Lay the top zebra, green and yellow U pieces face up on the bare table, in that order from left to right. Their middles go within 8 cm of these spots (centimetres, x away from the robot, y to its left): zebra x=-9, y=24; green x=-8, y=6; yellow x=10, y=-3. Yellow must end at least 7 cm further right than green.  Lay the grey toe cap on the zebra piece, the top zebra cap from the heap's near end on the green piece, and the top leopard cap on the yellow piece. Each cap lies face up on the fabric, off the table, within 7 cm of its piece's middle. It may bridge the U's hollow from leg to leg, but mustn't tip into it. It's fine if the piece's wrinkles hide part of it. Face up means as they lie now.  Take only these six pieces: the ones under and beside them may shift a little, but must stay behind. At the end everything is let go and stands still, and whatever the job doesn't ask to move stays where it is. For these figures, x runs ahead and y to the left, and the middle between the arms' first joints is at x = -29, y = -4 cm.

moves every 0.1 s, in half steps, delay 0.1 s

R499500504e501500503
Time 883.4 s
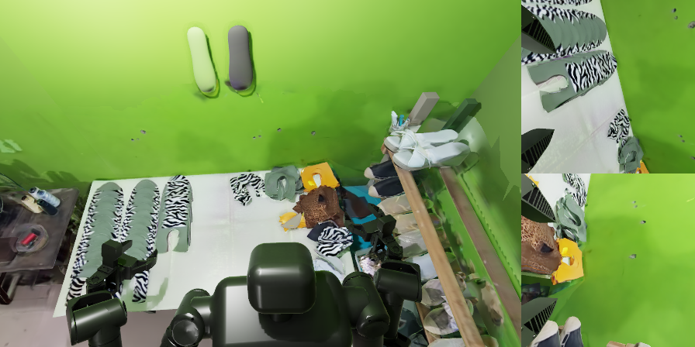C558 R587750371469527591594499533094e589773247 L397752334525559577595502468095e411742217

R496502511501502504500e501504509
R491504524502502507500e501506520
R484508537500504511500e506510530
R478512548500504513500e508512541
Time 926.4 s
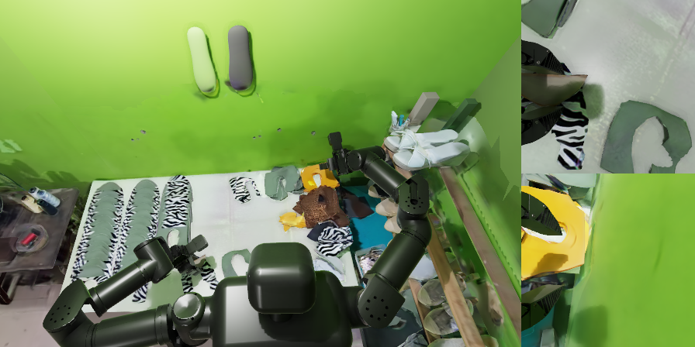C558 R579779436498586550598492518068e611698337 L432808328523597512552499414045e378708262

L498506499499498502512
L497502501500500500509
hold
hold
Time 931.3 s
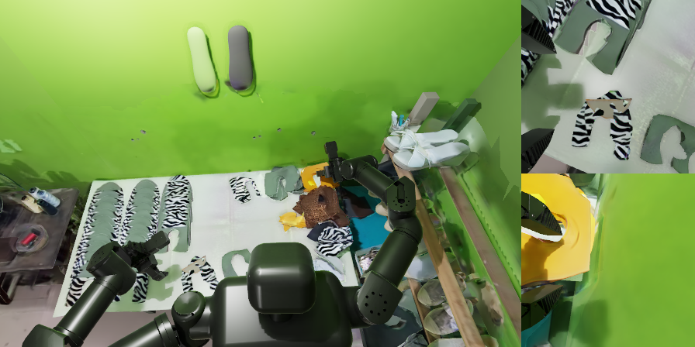C558 R578797438497587550598492519068e607706339 L404784324523596513552499415094e386692237

R502512501
R503506499498500499494
R501502498500500500494
R501500496500500500489
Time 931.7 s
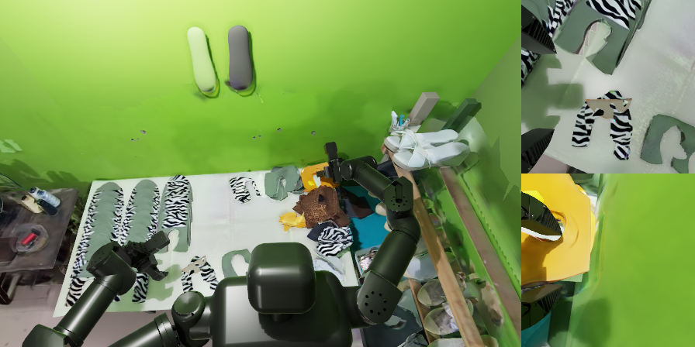C558 R579798438497587550598492519065e607707340 L404784324523596513552499415094e386692237

R501498496500500500492
R501498498500500500483
R501500498500500500485
R503500499500500500487
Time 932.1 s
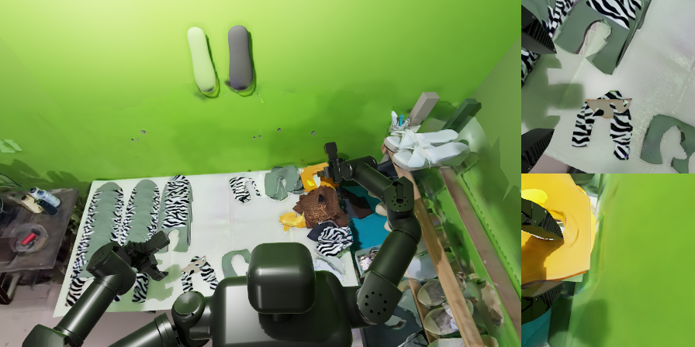C558 R578798438497587550598492519059e607706339 L404784324523596513552499415094e386692237

R503500499500500500487
R503500499500500500487
hold
R500498500
R500482500
R501466498
R499448502
R497440503
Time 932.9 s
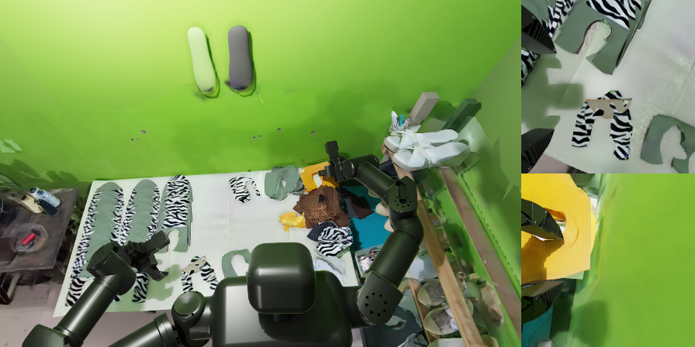C558 R579794437498587550598491520058e608705339 L404784324523596513552499415094e386692237

R496460505
R497486503
hold
hold
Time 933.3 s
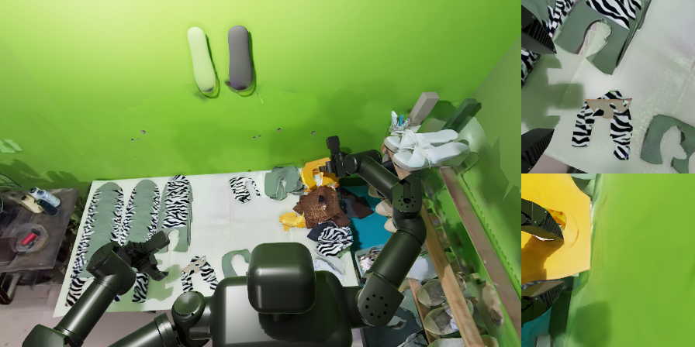C558 R579787438497586550598492520058e609702338 L404784324523596513552499415094e386692237

hold
R487502500e495500502
R453504500504498501490e489504507
R405506497507496505490e483508511
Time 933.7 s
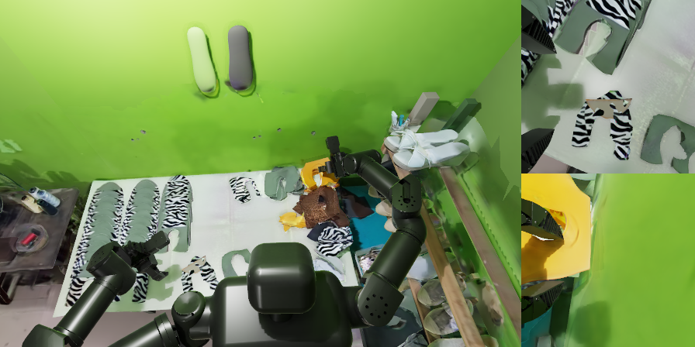C558 R576787438497586552598492519058e608702339 L404784324523596513552499415094e386692237

R361512484508496507490e475512516
R333512467509496510490e470516519
R321516441506498513490e465518519
R324518417500504513490e463520521
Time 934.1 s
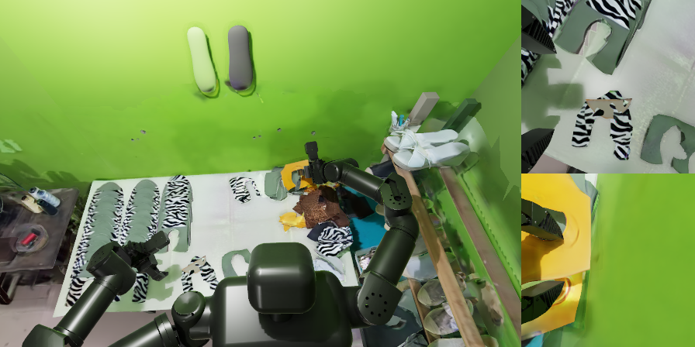C558 R549789434493582556598496519058e603704342 L404784324523596513552499415094e386692237

R336522389493508512490e459524519
R355524366488510510490e460524517
R386526352481512506490e460524515
R410524348478512501490e461524513
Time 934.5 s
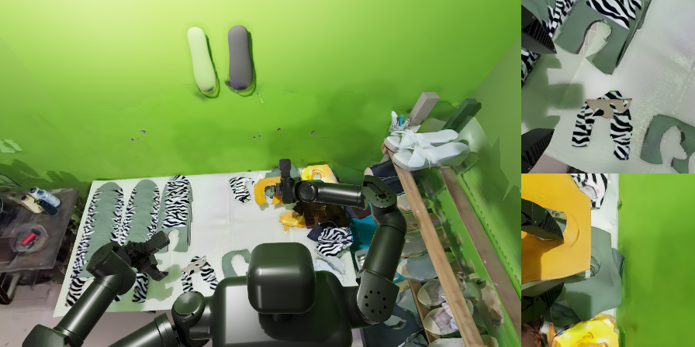C558 R519793411492585552599503510058e595709345 L404784324523596513552499415094e386692237

R437522356478510496490e464522510
R458518370478508496490e471518509
R475510399484506496490e479514505
R486504440491504497490e486508503
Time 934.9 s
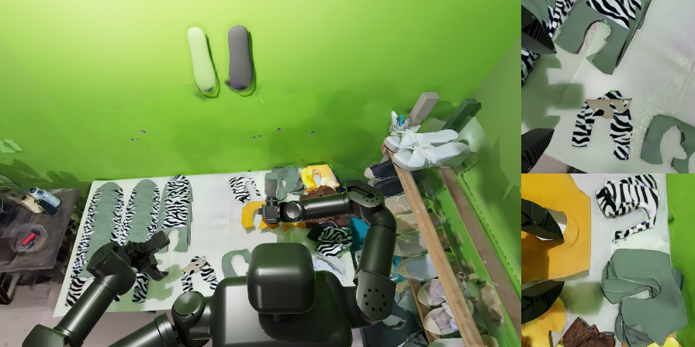C558 R508797381499592538600501500058e589713347 L404784324523596513552499415094e386692237

R492502476e493504502
R497500497
hold
hold
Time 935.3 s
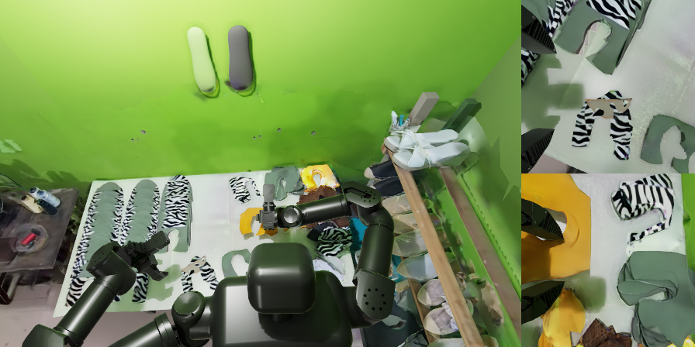C558 R507798377500593536600500500058e587714348 L404784324523596513552499415094e386692237

hold
R499520502
R499542502
R501552496
R501548496
R501534498
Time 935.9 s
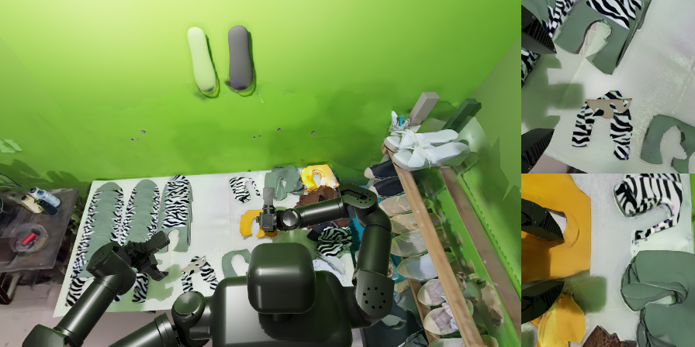C558 R506805378500593537600501500058e586717348 L404784324523596513552499415094e386692237

R502522501e493498502
R500510500500500500514e495492502
R502502501500500500512
R500500500500500500509
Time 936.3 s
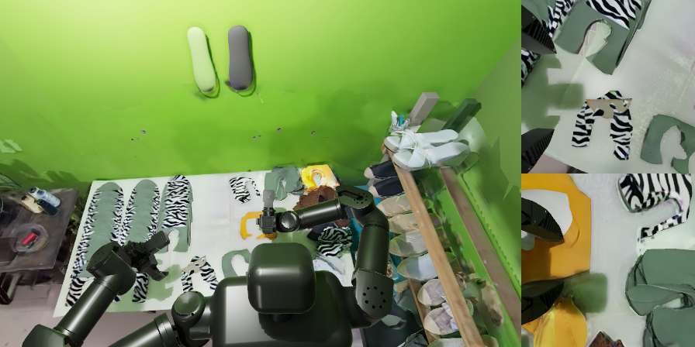C558 R507809377500593536600501499066e585718348 L404785324523596513552499415094e386692237

hold
hold
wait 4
R500488500
R500478500
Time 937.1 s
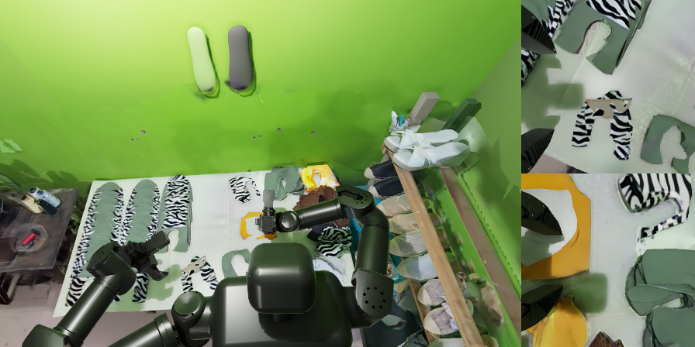C558 R507808377500593536600500499069e585717348 L404785324523596513552499415094e386692237

R498460499502500501484
R500448494500500500484
R497464497499498502487
R497486503501498503495
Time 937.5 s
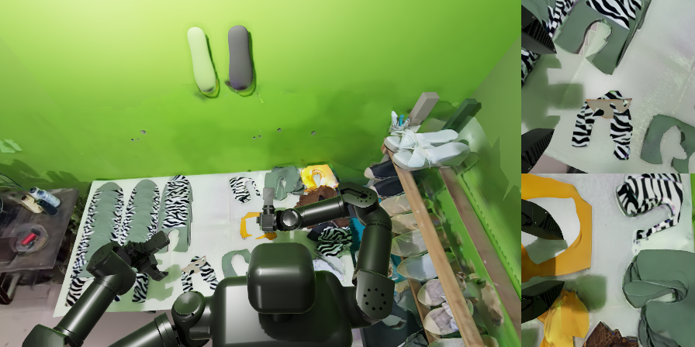C558 R507801376500593536600500499056e586714348 L404785324523596513552499415094e386692237

hold
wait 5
R492498497502494501500e497496501
R476490489508476503500e497482503
R456482474514452503500e494464504
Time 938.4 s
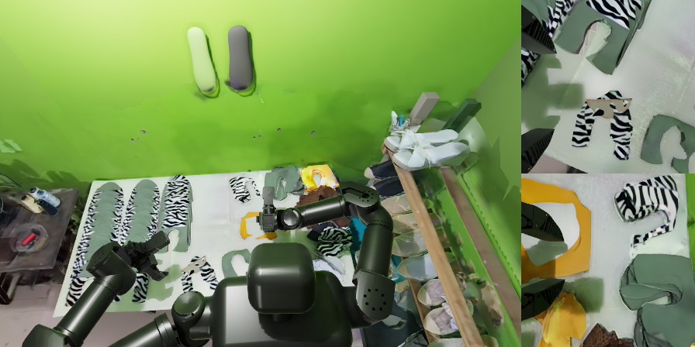C558 R505800376497593538600502504053e587712348 L404785324523596513552499415094e386692237

R450480450515432501500e492450504
R458486423512418496500e493438502
R482496402510410491500e492428499
R517510389504410482500e493424495
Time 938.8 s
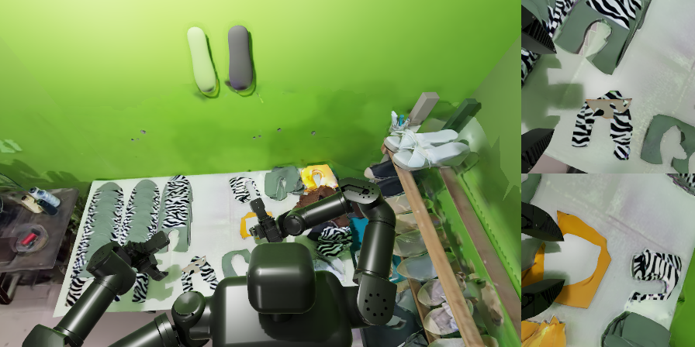C558 R495796361472589537578499562053e585700348 L404785324523596513552499415094e386692237

R555522390499416474500e493426491
R580524402496428471500e493432489
R594522422496442471500e497440486
R584516443496458475500e498454489
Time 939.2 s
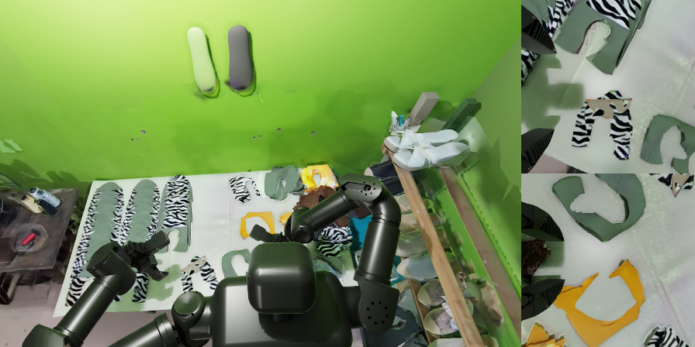C558 R506801342472594521538491592053e584688347 L404785324523596513552499415094e386692237

R558508470497476484500e498472493
R525502490498490493500e499488496
R506500500
hold
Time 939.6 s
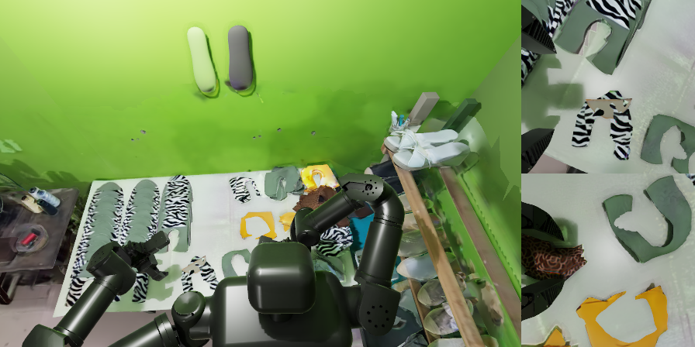C558 R516802336479597515522490597053e584683346 L404785324523596513552499415094e386692237

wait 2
R497514503
R492530505499502502500
R495530502
R502524501
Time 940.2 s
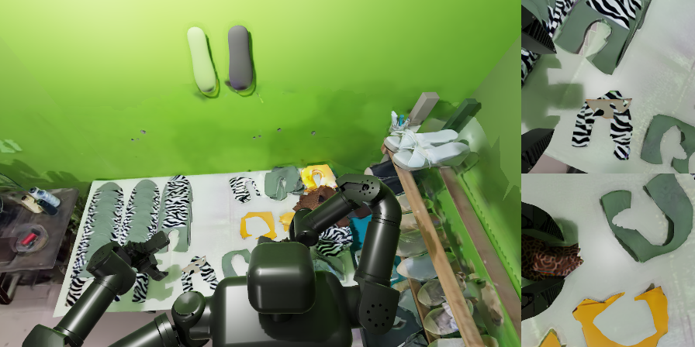C558 R515805336478596515522490597053e583685346 L404785324523596513552499415094e386692237

R502516501
R502512501
R502506501500500500493e510516502
R502504501500500500494e513514500
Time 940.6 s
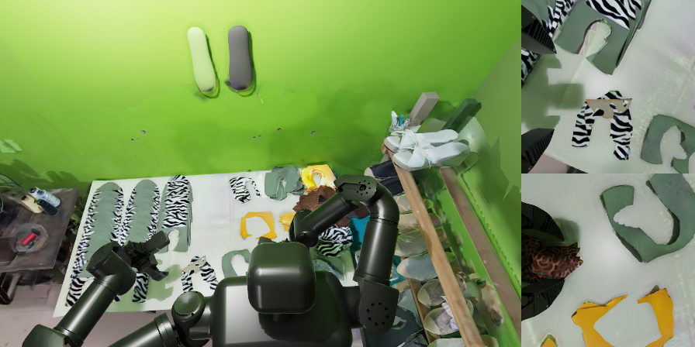C558 R515808337478596515523490597053e583688347 L404785324523596513552499415094e386692237

R503500499500500500489
R501500496500500500492
R501500496500500500482
R502502494498500499484
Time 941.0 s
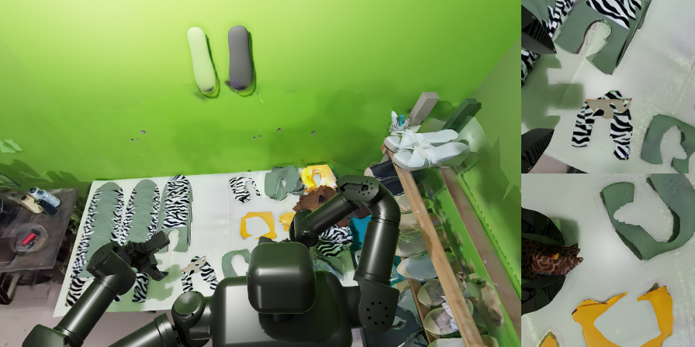C558 R515808337478596516523489597044e584689347 L404785324523596513552499415094e386692237

R500502494498500499486
R500502494498500499486
R502502494498500499486
R502500494
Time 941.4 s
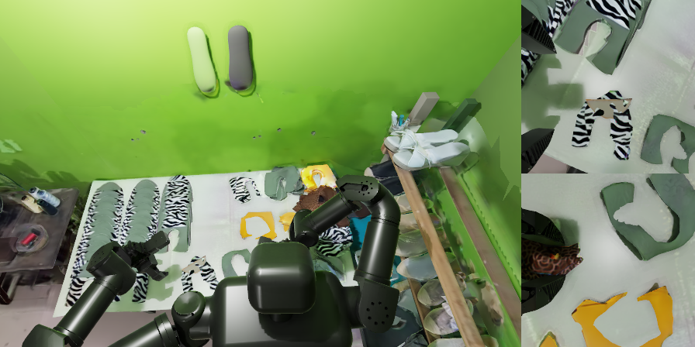C558 R515808337478596515523490597043e584688347 L404785324523596513552499415094e386692237

R502500494
R501468496
R501438498
R494452511
R496482511
R499496508
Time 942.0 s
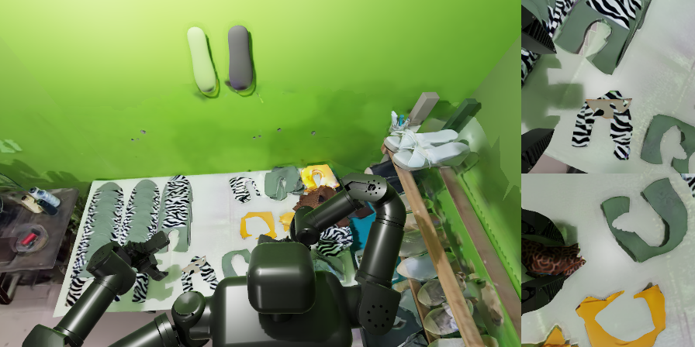C558 R515801335478597514523491597043e586683345 L404785324523596513552499415094e386692237

R499496508
R499496508
R499496508
R498498506
R498498506
hold
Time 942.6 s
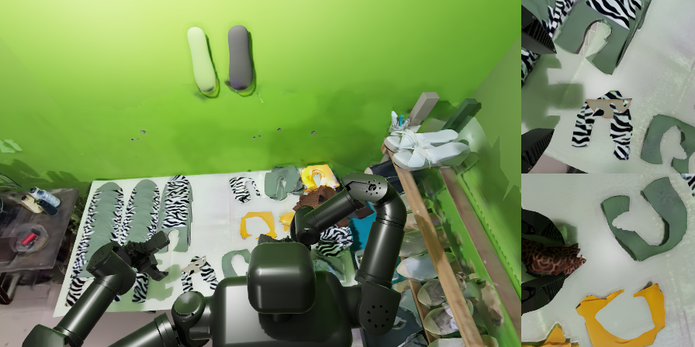C558 R515800336478597514523491597043e586683345 L404785324523596513552499415094e386692237

hold
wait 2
R495502507e500502500
R480506525499498504490e495506502
R463510550497496508490e487512506
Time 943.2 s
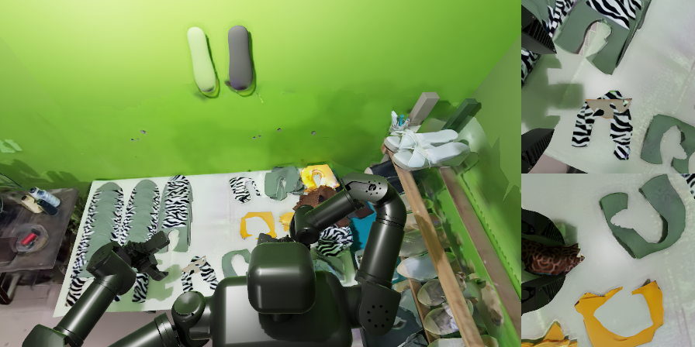C558 R514800338478596514523491597043e585683345 L404785324523596513552499415094e386692237

R451512576499496508490e479516510
R444512595499496508490e472522511
R443510605497494508490e470524512
R448506613498496506490e468526512
